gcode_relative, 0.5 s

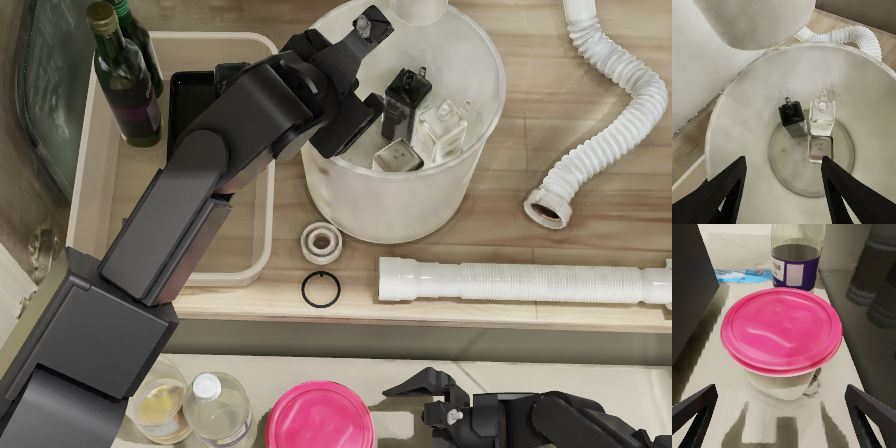R 339 -40 113, 1 92 -40, 100 -1 0, 100. L 614 18 466, 62 -44 -65, -70 -68 -22, 57. Camera 107 22 1234, 42 1 -91, 3 -100 0

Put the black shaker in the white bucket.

T2 G91 G1 X74.2 Y121.3 Z-11.5 A-9.6 B2.5 C28.4 S58.1
